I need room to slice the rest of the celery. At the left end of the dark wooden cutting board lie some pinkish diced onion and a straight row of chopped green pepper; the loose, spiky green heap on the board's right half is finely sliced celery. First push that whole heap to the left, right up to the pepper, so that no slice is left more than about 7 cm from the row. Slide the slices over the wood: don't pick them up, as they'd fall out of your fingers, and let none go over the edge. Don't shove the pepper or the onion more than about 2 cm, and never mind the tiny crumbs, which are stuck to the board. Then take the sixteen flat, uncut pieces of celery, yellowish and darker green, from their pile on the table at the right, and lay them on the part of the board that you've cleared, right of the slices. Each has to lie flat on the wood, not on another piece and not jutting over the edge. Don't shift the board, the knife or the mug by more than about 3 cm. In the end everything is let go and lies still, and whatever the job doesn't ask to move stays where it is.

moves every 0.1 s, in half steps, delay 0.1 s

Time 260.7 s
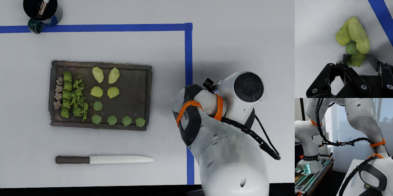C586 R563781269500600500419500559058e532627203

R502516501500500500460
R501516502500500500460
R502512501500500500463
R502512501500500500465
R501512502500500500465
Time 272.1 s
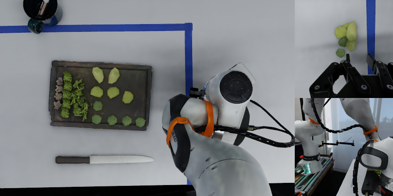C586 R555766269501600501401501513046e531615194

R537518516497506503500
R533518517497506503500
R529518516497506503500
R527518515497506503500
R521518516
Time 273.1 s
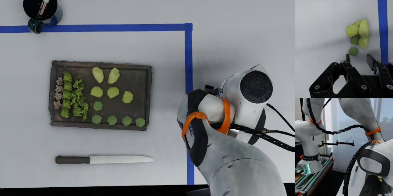C586 R564766269501600501403501523046e534617195

R506518516497506503500
R504518516
R504518516
R504518516
R505516514
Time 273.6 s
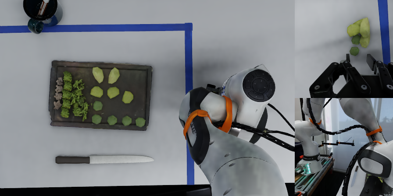C586 R565767269500600500403500526046e534617195

R504512509
R502508507
hold
hold
R499496498
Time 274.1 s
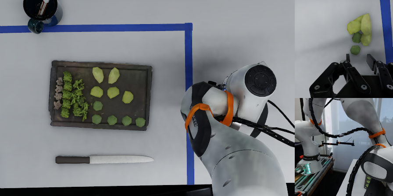C586 R565769271499600499404500527046e535620197

R499494496
R499496496
R499496496
R499496496
R499496496
R499496496
R499496496
R497496495
R497496495
R497496495
R497496495
R499496498
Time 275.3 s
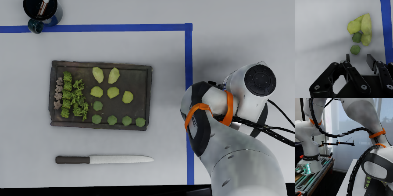C586 R565769271500600499403500526046e534620197

hold
hold
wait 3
R500518500
R500534500
R500534500
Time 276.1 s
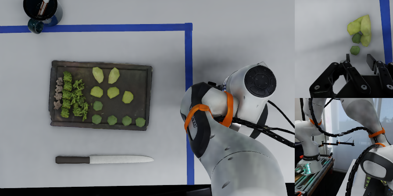C586 R565769270499600499403500526046e534620197

R501544504
R502548509
R503548513
R504544516
R504542518
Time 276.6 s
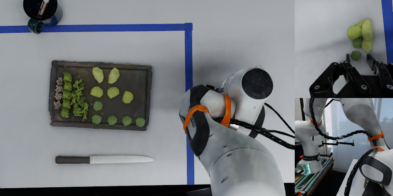C586 R565773268499600497403500526046e535621199

R505538522
R504538524506498500500
R504536524506498500500
R504536524
R504532524
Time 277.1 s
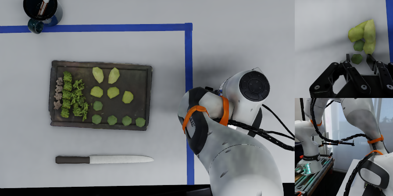C586 R565777267500600498403500526046e535623200

R506528526
R506524526
R506522526
R504520524
R504520524
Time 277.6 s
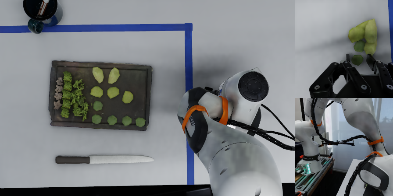C586 R565778268500600498403500525046e535625201

R503518519
R505514514
R504508507
R503502503
hold
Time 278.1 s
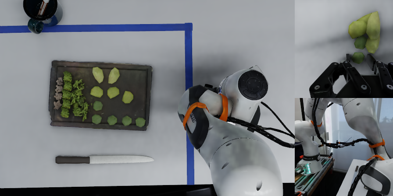C586 R565781271500600500403500525046e537627203

R499498498
R497498497
R497498497
R497496497
R499496496
R499496496
R499496496
R499496496
R499496496
R499496496
R499496496
R499496496
R499496496
R499496496
R499496496
R499496498
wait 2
R500500500498500499460
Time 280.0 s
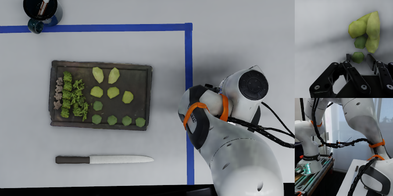C586 R565781271499600500403499525046e537627202

R500504500498500499460
R501508498498500499460
R501510498498500499467
R500510500498500499470
R500510500498500499470
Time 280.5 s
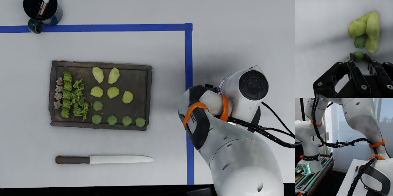C586 R565781271499600500403499525030e537627202

R500510500498500499470
R500514500
R500516500
R500520500
R500500500
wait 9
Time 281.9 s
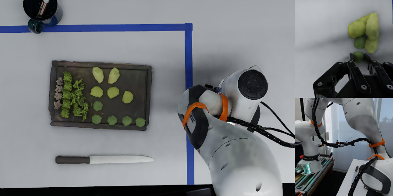C586 R565780270499600499403500525030e536627202

hold
R503490503502500501490
R503480503
R501462502
R502448501
R485442496
R467442491502496499490
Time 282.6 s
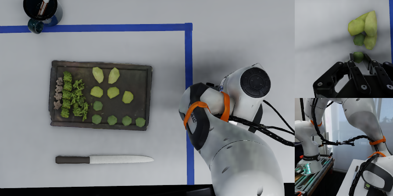C586 R565776272499600500403499525030e535625201

R438456484501494498490
R415470478501494498490
R421484477501494498490
R419490477501494498490
R423494478502494499490
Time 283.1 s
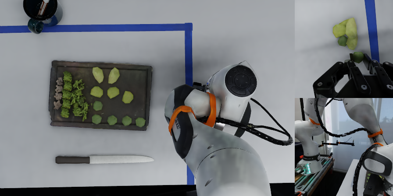C586 R553770271499600499402499522030e530619198

R418494481503494497490
R440494486505496497490
R433494487505496497490
R429494488505496497490
R417494486505494497490
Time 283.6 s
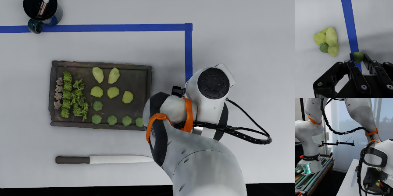C586 R539770269499600498402499519030e524617197

R435494489505496497490
R430494490505496497490
R428492490507496498490
R421492487507494498490
R439494490506496500490
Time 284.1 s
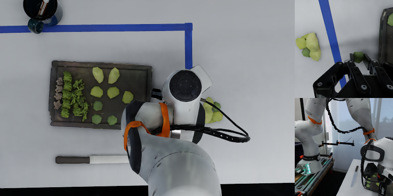C586 R525770267499600498401500517030e517616196

R435494489504496499490
R430496490504496499490
R416498490506494500490
R432498491506496500490
R428498490506496500490
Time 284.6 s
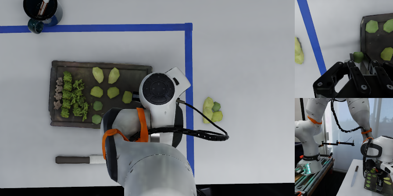C586 R511770265500600498401500514030e511615196

R426500491506496500490
R416500490506494500490
R434500493506496500490
R430502492504494501490
R432506492504494501490
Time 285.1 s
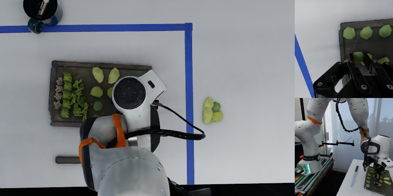C586 R496771264500600498401500512030e505615195

R436508493504494501490
R435512495504494501490
R443514497504494501490
R451518499504494501490
R466518504504496501490
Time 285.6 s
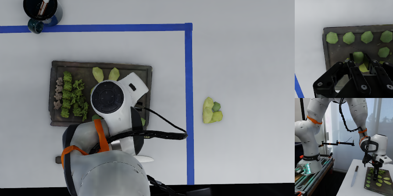C586 R485771261500600498400500508030e500615194

R471520507504496501490
R477522510506496502490
R476524512506494502490
R476528512506496502490
R478530513506496502490
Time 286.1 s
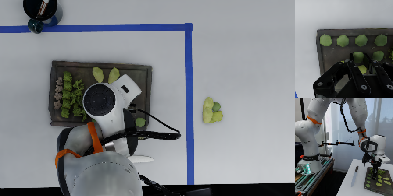C586 R482772260500600498400500506030e498616194

R482528514
R486528515
R488524515
R488522515
R488518515
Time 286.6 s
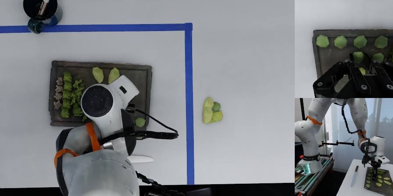C586 R481775260500600498400501506030e497617195

R488516513
R488514513
R488512513
R491512510
R494510507
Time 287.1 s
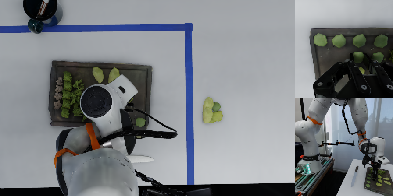C586 R480776261500600500400500505030e497618196

R499506504
hold
R503498503
R503498503
hold
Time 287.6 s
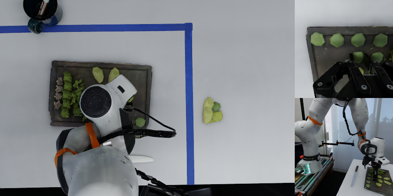C586 R479777262500600501400500505030e497619197

hold
hold
R499500498
R499500498
hold
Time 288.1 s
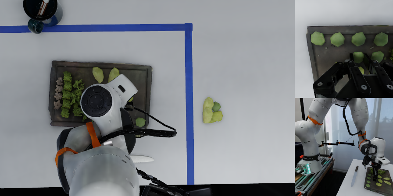C586 R479777262499600501400499505030e497620197

hold
R501498498498500499514
R501498498498500499505
R501498498498500499505
hold
R501496498
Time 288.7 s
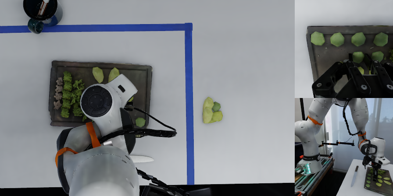C586 R479777262499600501400499505034e497620197

R501496498
R501486498
R501476498
R515460498500488500500
R533444494500476500500
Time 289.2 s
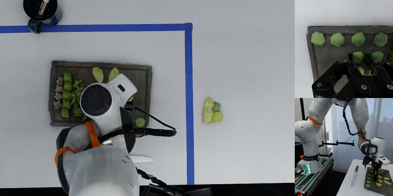C586 R479776262500600500400500504034e498619197

R561448489500468500527
R586456481500464500527
R580470478500470500524
R584480472500472500515
R583484474499474502506
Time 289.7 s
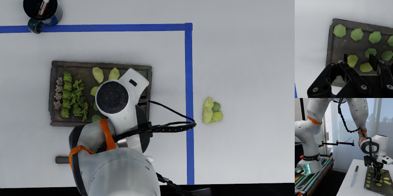C586 R490771263500600500401500488059e504615195

R588486473501472502500
R565486480501478502500
R567486480504478501500
R569486483504476501500
R579486481506472502500
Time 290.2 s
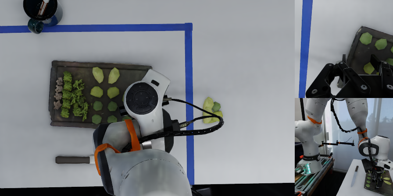C586 R505771261500600498403500474062e513614195

R562486483506480502500
R568486485506478502500
R571484483504476501500
R579484483503472503500
R560484485504480501500
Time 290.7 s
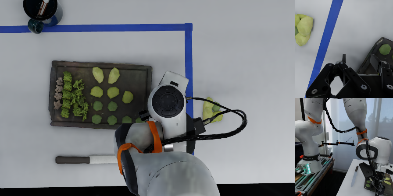C586 R519771259500600498408500461062e520613194

R566486484504480501500
R569486483504476501500
R579486483504472501500
R560486485504478501500
R566486486504478501500
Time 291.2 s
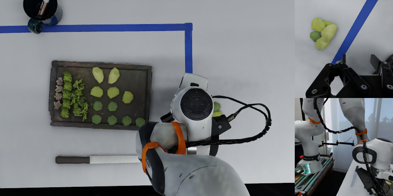C586 R534771258500600498414499450062e528613192

R568486487504476501500
R578488487504474501500
R562488491504480501500
R564488494504478501500
R557488496504476501500
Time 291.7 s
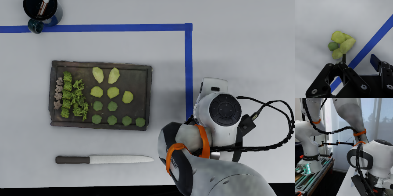C586 R548771255500600499421499439062e536613190

R554490498502474501500
R544492497502480501500
R538494498500480500500
R531496500500480500500
R527498501500480500500
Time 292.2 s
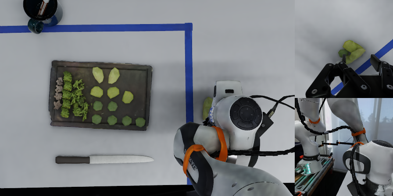C586 R558769254500600499429499430062e541613188

R524498502502482501500
R520500501502482501500
R514502502502486501500
R514502502502482501500
R514504504500478500500
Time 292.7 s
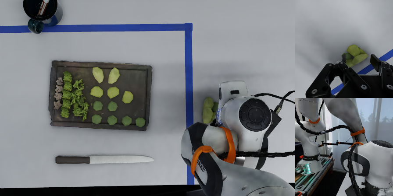C586 R562769254500600500436500423062e544613186

R515504504500474500500
R511504505499480502500
R507504504501488502500
R503504505501492502500
R501504504
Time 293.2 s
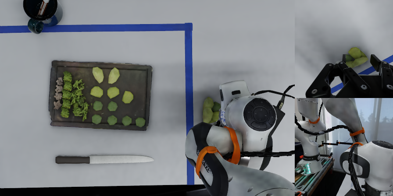C586 R564769253500600499444499417062e545614186

R498504506
R498504506
R499502504
hold
hold
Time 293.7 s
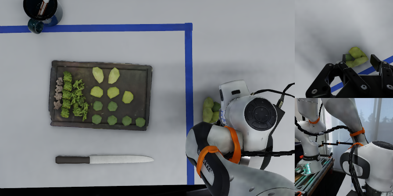C586 R564769254499600500446499416062e546614186

hold
hold
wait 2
R500516500501498498500
R500532500501496498500
R502532501
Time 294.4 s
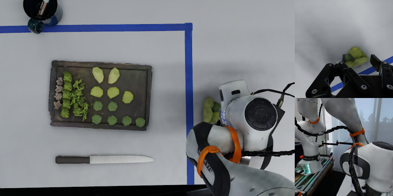C586 R564770254499600499447499415062e547615186

R504538501502496499500
R507536504
R507534504502496499500
R507528504
R507524504
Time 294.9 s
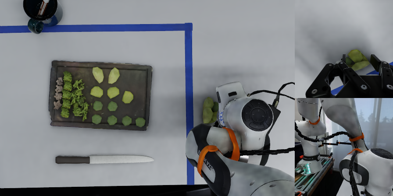C586 R563776253498600499449498414062e549618189

R509522504
R509522504
R507520504
R507520504
R505516503
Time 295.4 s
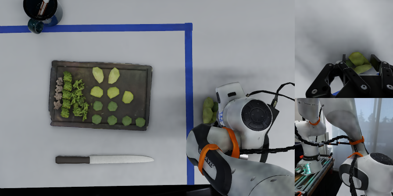C586 R564779253498600499449498414062e550621190

R505512503
R505506503
R505504503
R505502503
R505502503
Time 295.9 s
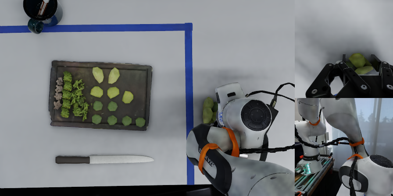C586 R564781254498600500449498414062e551622191

R503502503
hold
hold
hold
R501500498500500500460
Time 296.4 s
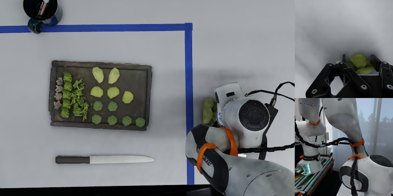C586 R564781254499600500450500413062e549622192

R501504498500500500460
R498508499500500500460
R498508499500500500460
R500500500
R500500500500500500504
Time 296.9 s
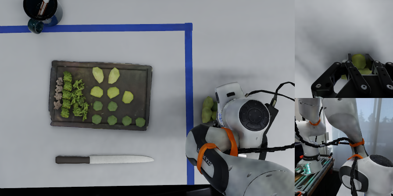C586 R565781254500600500450500413038e549622192

R500498500
hold
R500498500500500500460
R500498500500500500460
R500498500500500500461
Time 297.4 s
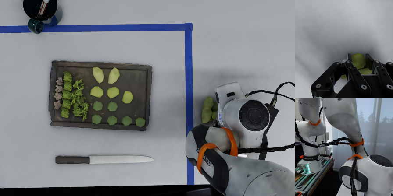C586 R565781254500600500450500413039e549622192

R500498500500500500462
R500498500500500500462
hold
R500488500
R500478500
R501460498
R499444498
R496434493
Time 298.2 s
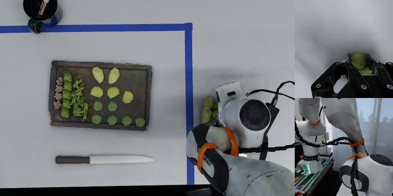C586 R565779255500600501450501413038e549621192

R493430488
R482442483495518503490
R472456482495534503490
R450470485495548503490
R432480491495554503490
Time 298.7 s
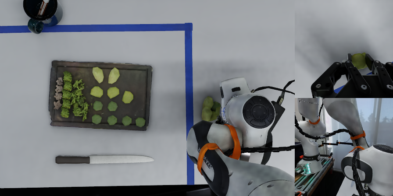C586 R565771257501600502443502418038e546616189

R417486495495556503490
R409486499497556503490
R409486501498558501490
R413484502498558501490
R414484504498558501490
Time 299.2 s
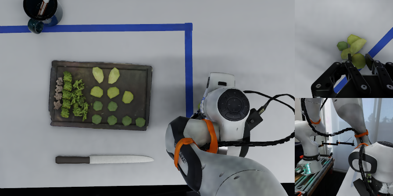C586 R550771260500600500419500442038e537615192

R414484504498558501490
R414486504498558501490
R416486505498560499490
R416488505498560499490
R416488507498560501490
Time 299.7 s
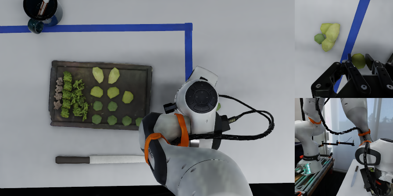C586 R533771264500600500403500474038e526615195

R417490509498558501490
R418492512498558501490
R420496514498558501490
R418502514496558501490
R445506506496542501490
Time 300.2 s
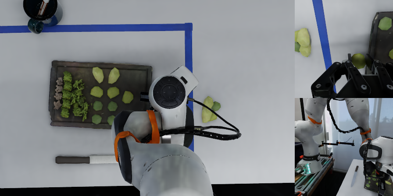C586 R515770268500600502401500513038e515615196

R449512505496544501490
R457516505493544502490
R468516504493538502490
R468518504493540502490
R470518503493542502490
